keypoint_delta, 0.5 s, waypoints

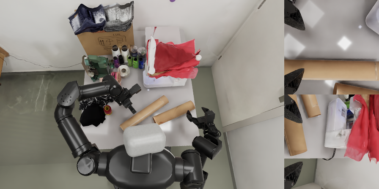R 357 1153 310, -16 58 80, 98 -1 20, 92. L -81 1231 342, 20 98 -1, 58 -12 -80, 92. Camera 1337, 0 94 33, 100 0 0

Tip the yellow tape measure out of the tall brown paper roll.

L619513454453518501456491506
